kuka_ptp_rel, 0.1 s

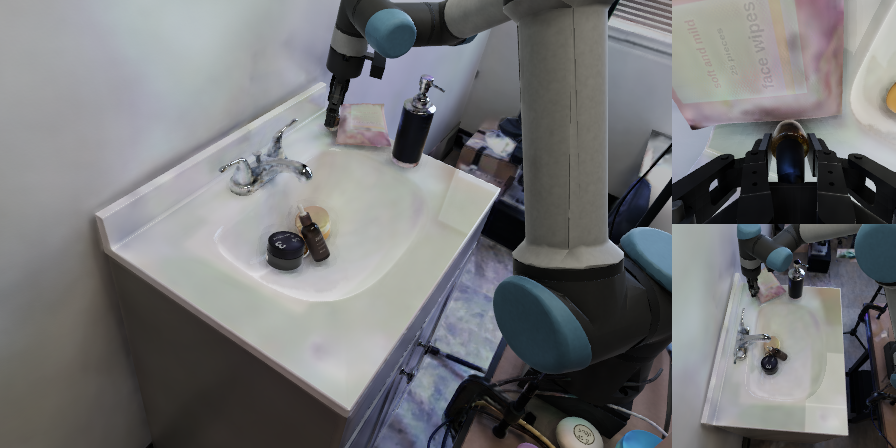R joints -215 -55 92 -129 -85 119, 636 -251 42, 9 5 -99, -44 90 1, 30. Camera 160 592 603, 33 -66 -67, -83 -54 13

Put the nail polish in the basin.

PTP_REL {A1 0.00, A2 -0.56, A3 -0.41, A4 0.95, A5 0.00, A6 0.00}
GRIP(0.0)
